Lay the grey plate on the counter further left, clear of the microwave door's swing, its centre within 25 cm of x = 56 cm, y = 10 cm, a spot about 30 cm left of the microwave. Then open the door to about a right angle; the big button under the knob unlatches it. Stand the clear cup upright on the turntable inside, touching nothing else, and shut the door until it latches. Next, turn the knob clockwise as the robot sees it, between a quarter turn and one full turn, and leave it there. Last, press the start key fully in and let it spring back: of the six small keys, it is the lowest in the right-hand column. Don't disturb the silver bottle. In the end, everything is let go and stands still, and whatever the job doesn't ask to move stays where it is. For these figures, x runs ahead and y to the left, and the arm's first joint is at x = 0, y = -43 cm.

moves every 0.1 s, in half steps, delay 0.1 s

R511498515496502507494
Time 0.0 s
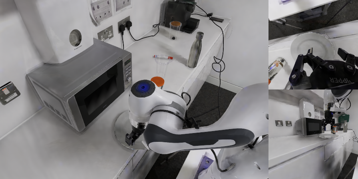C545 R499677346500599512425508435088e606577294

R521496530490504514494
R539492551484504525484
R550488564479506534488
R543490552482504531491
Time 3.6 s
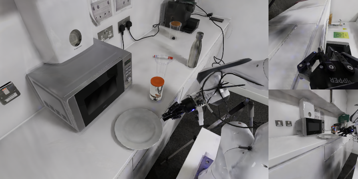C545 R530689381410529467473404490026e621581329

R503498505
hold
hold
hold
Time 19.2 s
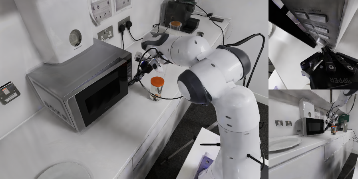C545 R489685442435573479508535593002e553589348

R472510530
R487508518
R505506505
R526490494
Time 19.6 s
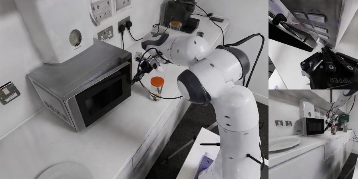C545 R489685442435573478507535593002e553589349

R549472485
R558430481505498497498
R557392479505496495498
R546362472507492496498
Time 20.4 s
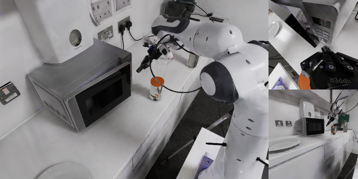C545 R499661442437575482505527596002e567580341

R532354469506488491498
R508374467507488489498
R483394467509488488498
R451434465507490487498
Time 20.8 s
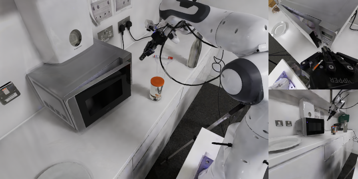C545 R503635439438577484499520598002e578576335

R426466465508490485498
R414488466508490485498
R437502480505494487498
R435504488507496487498
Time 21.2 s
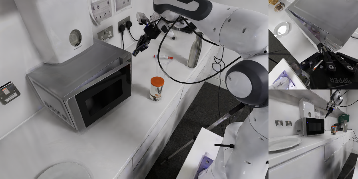C545 R492627432441579483493516599002e579575333

R438504493507498487498
R436502492509498488498
R438504493509498488498
R455506499507500489498
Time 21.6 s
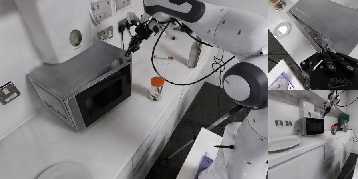C545 R484625429442580484490513599002e577576333

R465508500505502489498
R474508498505502489498
R476506496504502491498
R477506494504502491498
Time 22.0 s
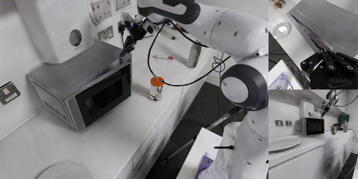C545 R478624427443581484489511599002e574576332

R479506495502504490498
R483506494502504490498
R483506494502504492498
R483504494504502493498
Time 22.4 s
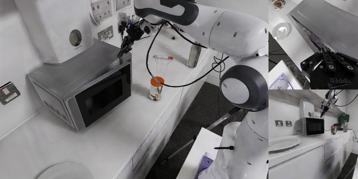C545 R475624425444581485489511599002e574576332

R486506497502502492498
R492506498502502492498
R496506501502502492498
R497506503502504492498
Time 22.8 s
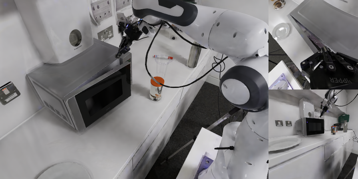C545 R473624424444581485489510599002e574576332

R497508503502504492498
R497508503502504492498
R496506501
R497504503
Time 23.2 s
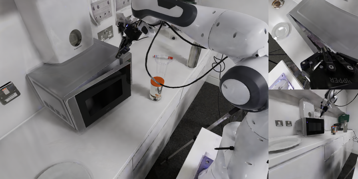C545 R473624424445583486490510599002e573576332

R499504504
R499504506
R501504504
R499502504
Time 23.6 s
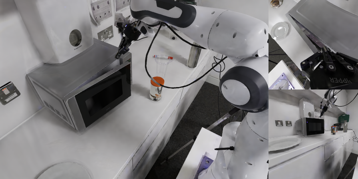C545 R473624424446583487491510599002e573576332

hold
hold
hold
hold
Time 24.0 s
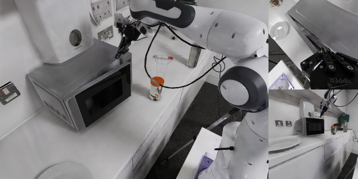C545 R473625425447584487491510599002e573576332

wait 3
R500514498
R500530498
R500550498
R500564498
R503562488
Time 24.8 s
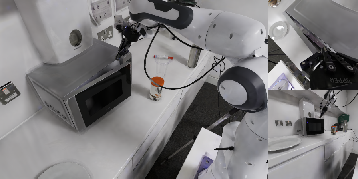C545 R473628425448584487492510599002e572576332

R505554479499494504498
R515534456497492505498
R524518436496490507498
R535504410494488507498
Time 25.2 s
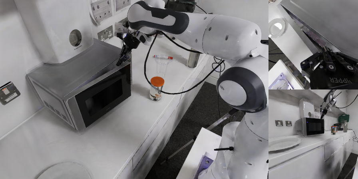C545 R474636424449585486492511599002e573576332

R547498386492486506498
R548496362488484507498
R546496345486484507498
R539498326484482506498
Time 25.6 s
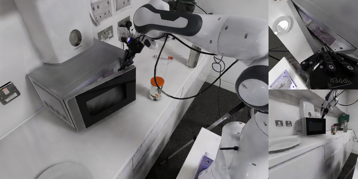C545 R478637413450584480486515598002e582574329

R531502314483480504498
R516504308483478504498
R505506305481478502498
R489508310479476501498
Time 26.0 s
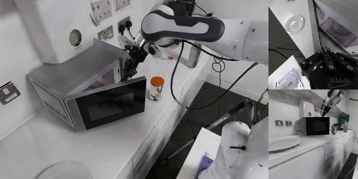C545 R480636394451582471479521596002e595574325

R475508317479476501498
R456506327477474501498
R442504335475474500498
R432504358475476500498
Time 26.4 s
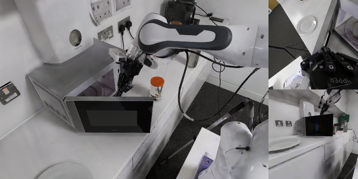C545 R475637370454579460469529591002e600574323

R425506377476476498498
R430506409480480497498
R436502433482480498498
R458498461488484499498
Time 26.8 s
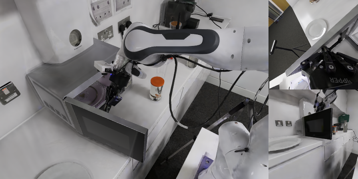C545 R464638350460574446460539583002e593573324

R480494483492486500498
R517492514495492505498
R548488539494496507498
R583492566495502513514
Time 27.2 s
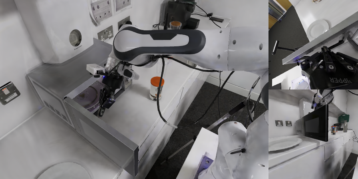C545 R460639348463573443458542581002e586573324

R608496582496506517506
R625502584496508524510e595504484
R637510581496510526500e602506480
R636514575497512528513
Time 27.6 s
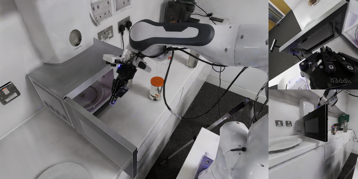C545 R470639364456571445461540583010e591573325

R631516569497512528508
R625516568499514531512
R621518569499514531507
R616518572501516531512
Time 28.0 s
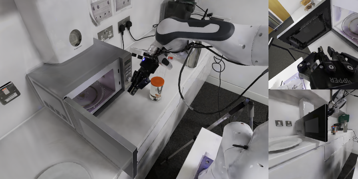C545 R492642382441564450465536587028e603575323

R611518575501516531507
R607518576501516531512e531506491
R605516575500516533508e515504499
R603516577499514531512
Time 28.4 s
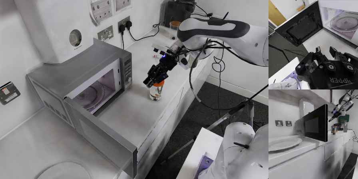C545 R510645398429556458471531591042e609576323

R604518581499514531507
R596526585502516527512
R593530591504518526507
R578542591507522520510
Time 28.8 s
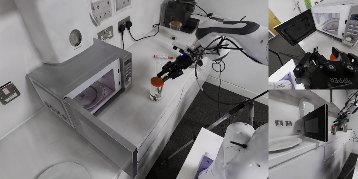C545 R528648413417545468478527594057e609576325

R566554590511528515505
R550572589516534510509
R541584586519538507505e403494542
R538596588519542505508e379500548
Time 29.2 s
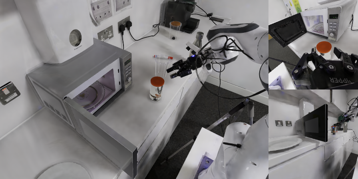C545 R540654428409538485493521598068e601575330

R541608586520546503505
R548618588518548500508
R551624587518550500505e357532580
R553624587518550500508e368542585
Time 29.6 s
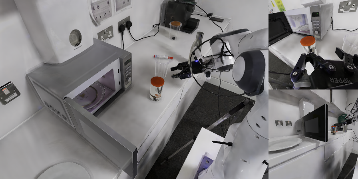C545 R547665442407534512517511598078e587576337

R553622585516550500505
R549610584514542501506
R545596583514536501500
R533570576510526502500
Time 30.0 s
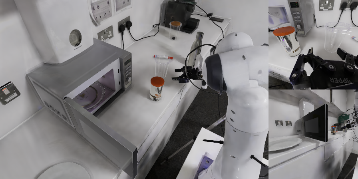C545 R554679457413532539542502591086e571582347

R522550569506516501500
R509528548503508503500
R504514526
R501508511
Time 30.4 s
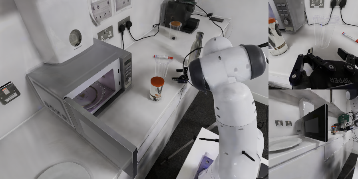C545 R557686466418531547550499587087e564588356

R501504502
R502502499501500506500
R503502497501500506500
R503502497
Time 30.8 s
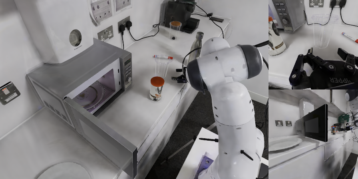C545 R557687467418531548550499587087e563589357

hold
hold
hold
hold
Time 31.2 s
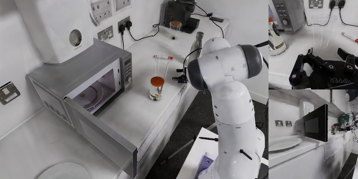C545 R558687467417529548550500587087e564590358

hold
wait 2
R486502507
R472506514
R451508525
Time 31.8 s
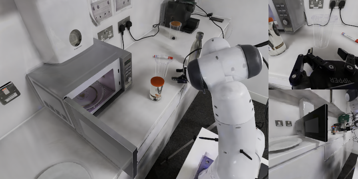C545 R557687467417529548550500587087e564590358

R438512534
R432512543
R433512547498502493500
R437510548496502493500
